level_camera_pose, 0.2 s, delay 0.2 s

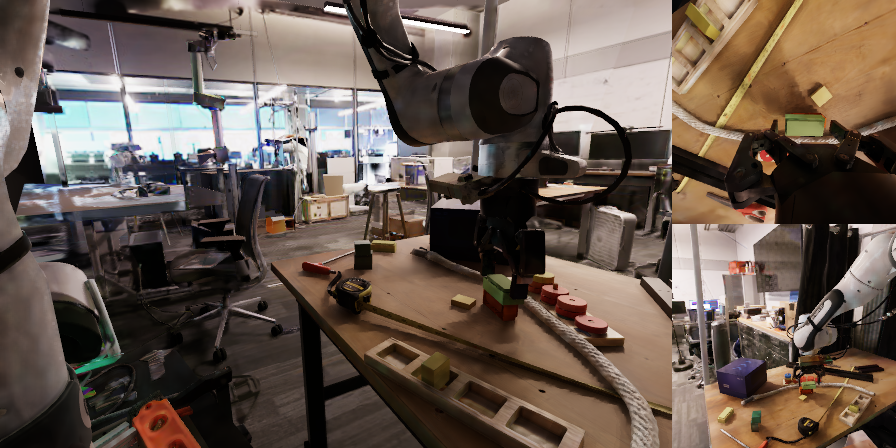R 248 212 481, -2 100 -1, -2 1 100, 84. Camera 258, -1 21 98, 100 3 0
R562553370498600499498501600084

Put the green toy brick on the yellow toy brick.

R563553370500600500498500600044
